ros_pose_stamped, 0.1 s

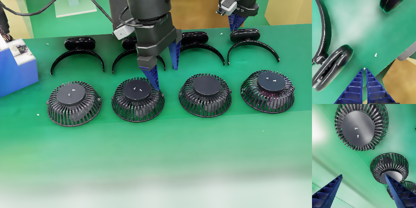R 430 51 116, 21 11 -97, -83 55 -11, 94. L 111 313 14, 7 -9 -99, -73 -68 1, 9. Camera 972 -6 624, -67 4 -75, 7 100 -1
right_pose: {position: {x: 0.4304, y: 0.0507, z: 0.1158}, orientation: {x: -0.473, y: 0.873, z: -0.002, w: 0.117}}
right_gripper: {position: 0.0938}
left_pose: {position: {x: 0.1113, y: 0.3126, z: 0.0135}, orientation: {x: 0.916, y: -0.396, z: 0.049, w: 0.028}}
left_gripper: {position: 0.0088}

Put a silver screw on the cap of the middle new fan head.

right_pose: {position: {x: 0.4430, y: 0.0062, z: 0.1318}, orientation: {x: -0.477, y: 0.873, z: -0.042, w: 0.092}}
right_gripper: {position: 0.0936}
left_gripper: {position: 0.0000}
